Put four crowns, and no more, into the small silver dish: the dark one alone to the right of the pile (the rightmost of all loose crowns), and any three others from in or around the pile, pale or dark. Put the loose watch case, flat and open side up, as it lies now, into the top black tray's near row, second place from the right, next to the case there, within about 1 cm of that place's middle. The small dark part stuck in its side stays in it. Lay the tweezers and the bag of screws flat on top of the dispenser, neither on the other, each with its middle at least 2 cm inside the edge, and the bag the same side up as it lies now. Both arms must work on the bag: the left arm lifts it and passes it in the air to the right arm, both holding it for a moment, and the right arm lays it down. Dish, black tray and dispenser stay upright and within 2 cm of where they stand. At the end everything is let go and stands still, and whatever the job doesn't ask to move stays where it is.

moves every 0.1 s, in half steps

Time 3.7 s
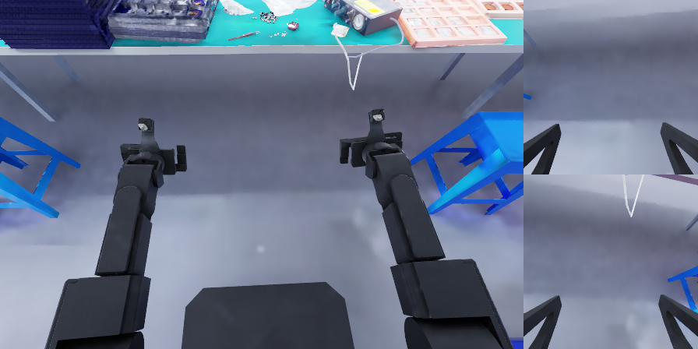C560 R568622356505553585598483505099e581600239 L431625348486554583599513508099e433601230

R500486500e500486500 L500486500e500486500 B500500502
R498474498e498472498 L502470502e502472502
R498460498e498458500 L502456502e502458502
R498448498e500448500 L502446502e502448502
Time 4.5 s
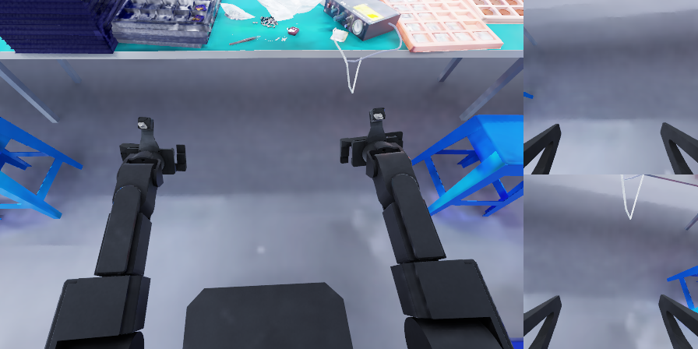C561 R564632351506554584599483503099e576611234 L428634344487555583599512507099e428611227

R498418502e498408498 L502412504e502408500
R500418502e498400498 L500412504e502400500
R502416502e498392498 L500412504e504392500
R502414504e494384498 L500410504e506384498
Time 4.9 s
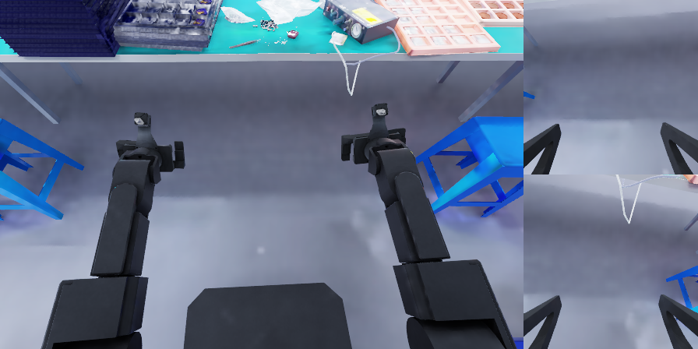C560 R569619354507554584599484503099e582601237 L433621348488555583599512507099e432601231

R500412504e492378498 L502408506e508378500
R500412506e490370498 L502406506e510370500
R500426504e488378495 L502420506e512376499
R502440504e484384495 L502434508e516384499
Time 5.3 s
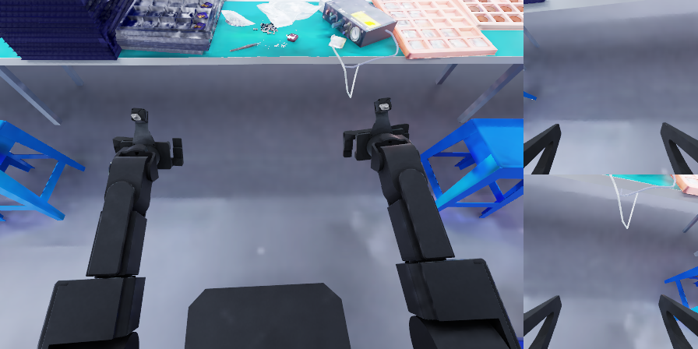C560 R569622352506554584599484503099e583607236 L432624345487555583599512507099e431607228

R502440502e482376493 L502432506e516376499
R502446502e482382493 L500440504e516382499
R502436502e482376493 L502432506e516374499
R502444502e482380493 L502438506e516380499
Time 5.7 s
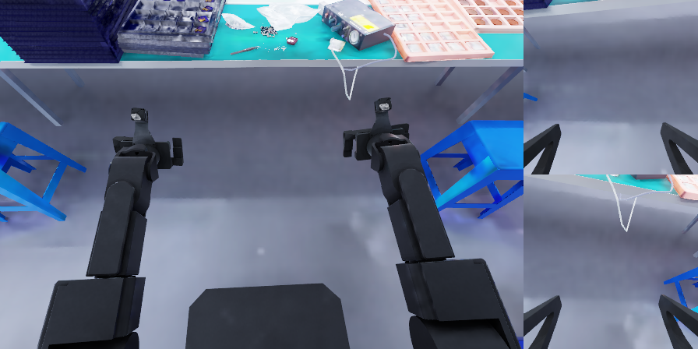C560 R570616354506554584599484504099e585602238 L433619347487554583599512508099e433602230

R502434502e482372493 L502430506e516372499
R502442502e482378493 L500436506e516378499
R502446502e482384493 L500440506e516384499
R502440502e482376493 L500434506e518376499
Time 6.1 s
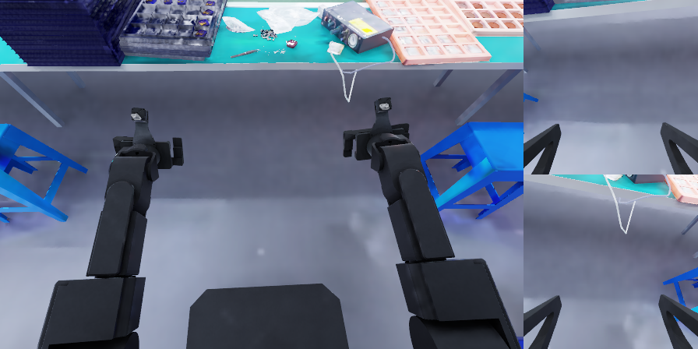C560 R568614351507553584599484502099e581600235 L431617345488554583599512506099e429600228

R502444502e482382493 L500440504e516382499
R502436502e482374493 L500432506e516374499
R502444502e482380493 L500438504e516380499
R502436502e482372493 L500430506e518372499
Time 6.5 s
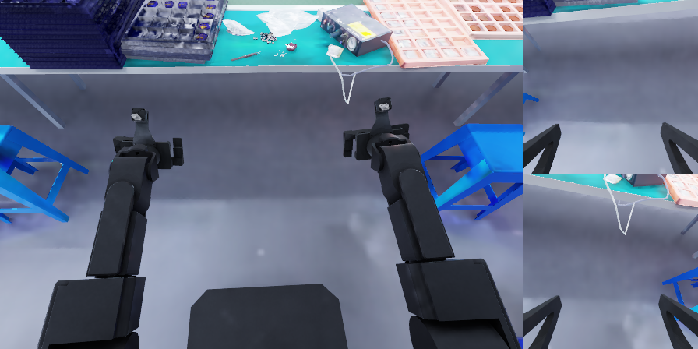C560 R569621353506554584599484503099e583606237 L433623346488555583599512507099e431607229

R502442502e482378493 L500436506e516378499
R502448502e482384493 L500440506e518384499
R502454502e482390493 L500448506e516390499
R502460500e482396493 L500454504e516396499
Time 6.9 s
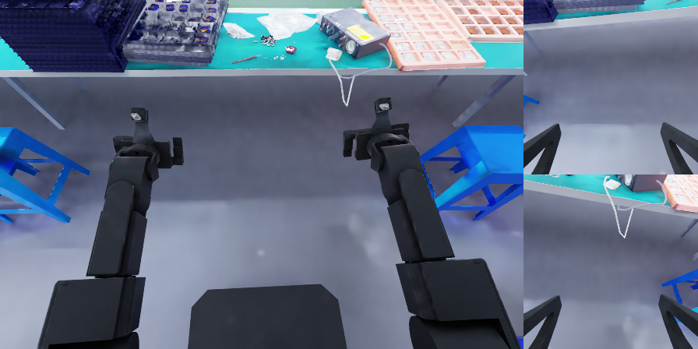C559 R570620355506553585599484504099e584606239 L434622348487553584599512507099e432606231

R502466500e482402493 L500462502e516402499
R500468498e484408493 L500468502e516408499
R502466498e484414493 L498468502e516414499
R500466500e484420493 L498466502e514420499
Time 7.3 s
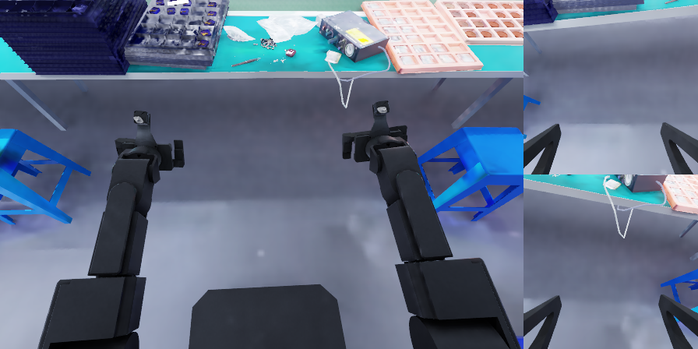C560 R569621353506553585598482504099e583604237 L432624346487554583599513507099e431605229

R500468500e486426495 L498464502e512424499
R498468498e486432495 L500464500e512430499
R496468498e486438495 L502466500e512436499
R498468498e490442496 L502468500e512442499
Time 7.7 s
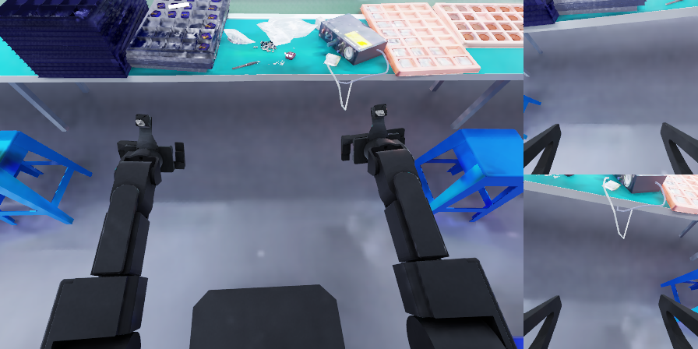C560 R568625354507553585598483503099e579605237 L431627348488553584599513506099e429606230

R498470496e494448496 L500468498e508448498
R500470498e496452496 L498466498e504452498
R500468500e496458498 L500466500e502458498
R500468500e498464500 L500470500e502464498
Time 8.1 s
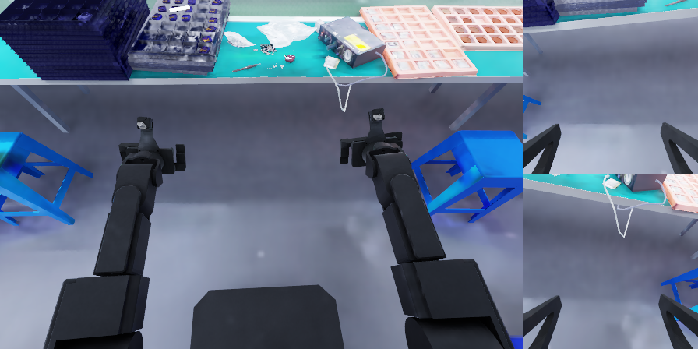C560 R571628350507554584598483503099e583606233 L434629344488553584599513506099e434607226

R500470502e498470500 L502476498e502470498
R498476502e498476500 L502480498e502476498
R500482502e498482500 L502484498e502482498
R500488502 L502492498
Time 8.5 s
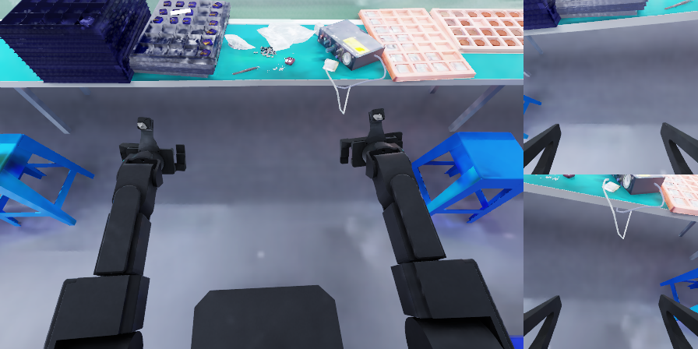C560 R569628353506554584598483504099e581607236 L431630346487554583599513507099e432607228

R500492502 L502496500
R498496502
R498496502
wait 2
R485494487494492500495 L509488484492506502500
R471488472486486497495 L518480469482514503500
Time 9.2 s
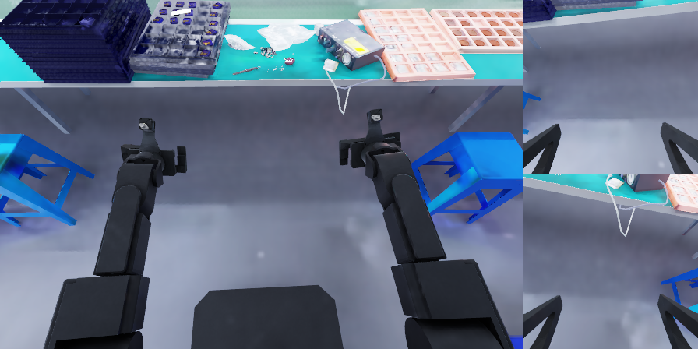C560 R567629351504558582598483507096e581607235 L433631344489559580599513504099e432607228

R460474458484478495487 L524452459482520505492
R450466453484472495490 L525446451480524507492
R474470469492482494495 L514456467490518505495
R475470471490482493492 L516456469490518505494
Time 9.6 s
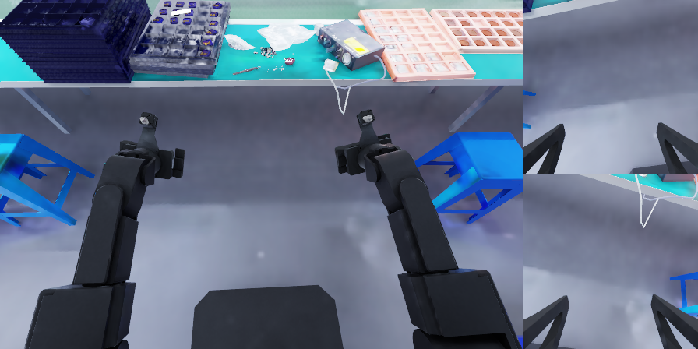C560 R559626343494567574596484523082e584606233 L437625336497570571599513490090e427606226

R460474458482476493492 L526460453478522505494
R471472470490480493495 L518460467488518507500
R472472469490480495491 L518456467490518507495
R464476454482476493491 L526462453478522505495
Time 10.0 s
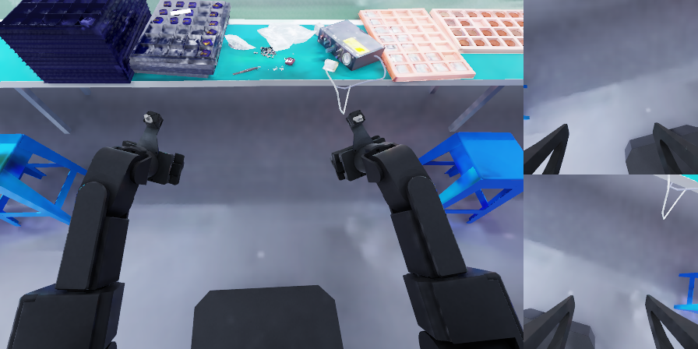C560 R551623335486577563592486537069e586605233 L442621328504582558597512477082e424604225

R473474471490480493494 L520460469488518505500
R469472470490480495491 L516456471490518507494
R464476458482476493491 L526456459480522507494
R469472474492480496495 L519454477490518505500e449472521
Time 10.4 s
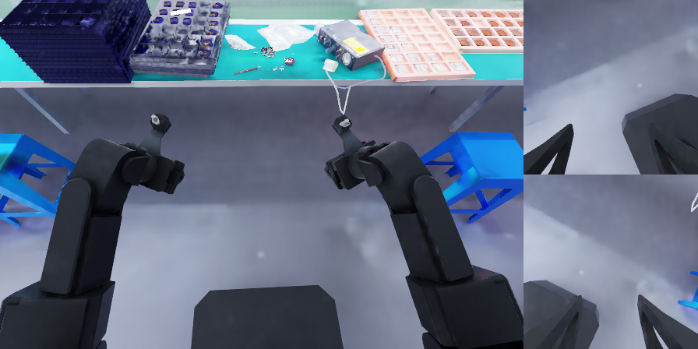C560 R544621326480584550586490551056e587605234 L446617319508590544593509465074e418601227

R469466478492480496492 L519452477492518506495e412450534
R466470464484476493492 L516458459480524509495
R471472476492480494495e534482534 L512460471488522509500
R477474483494484496491e540478536 L503462474493522516494e393394563
